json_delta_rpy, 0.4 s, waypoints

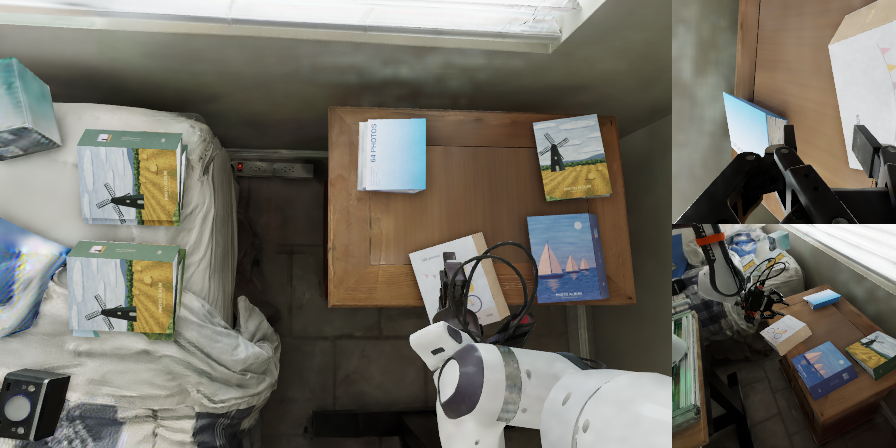R 467 46 64, 79 -16 -59, -61 -7 -79, 47. Camera 427 323 876, 15 -9 -98, -5 -100 8

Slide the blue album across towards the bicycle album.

{"arm": {"position": {"x": 123.0, "y": 58.7, "z": -31.0}, "rotation": {"roll": 3.3, "pitch": 2.6, "yaw": 5.0}}}
